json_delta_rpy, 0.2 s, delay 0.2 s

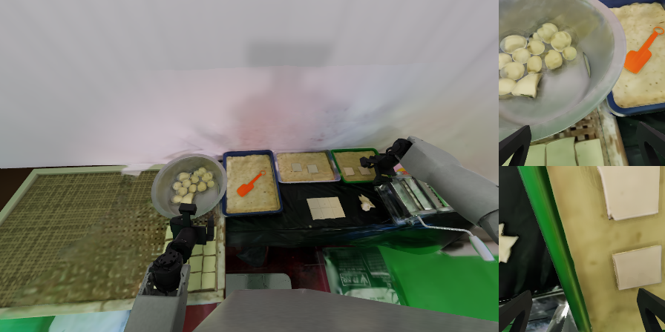R 582 -566 78, 0 0 -100, 99 -17 0, 89. L 340 226 188, 78 -7 -62, -9 -100 0, 89. Base. Head 0 56. Camera 160 59 785, 55 -2 -83, -1 -100 2

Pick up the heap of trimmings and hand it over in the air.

{"right": {"position": {"x": -20.6, "y": 2.7, "z": -0.1}, "rotation": {"roll": 0.0, "pitch": 0.0, "yaw": -4.1}, "grip": 1.00}, "base": {"forward": 0.0, "left": 0.0, "turn_left": 0.1}}
